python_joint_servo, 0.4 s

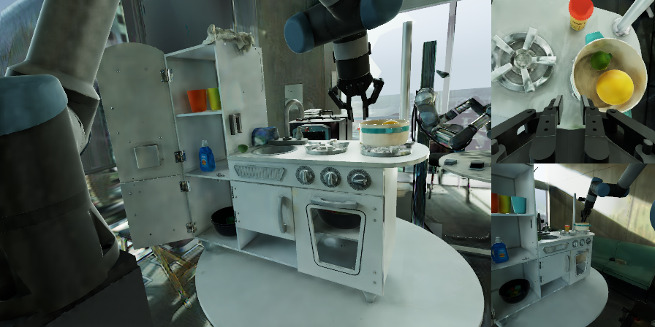R joints -210 -63 99 -145 -80 -42, 682 -186 570, 36 0 -93, 23 -97 9, 24. Camera -86 -367 639, 78 58 -23, 57 -81 -10
arm.servo_j([-3.663, -1.094, 1.725, -2.527, -1.392, -0.739])
arm.gripper.move(0.024)

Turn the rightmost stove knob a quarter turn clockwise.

arm.servo_j([-3.923, -1.132, 2.278, -3.374, -1.007, -1.278])
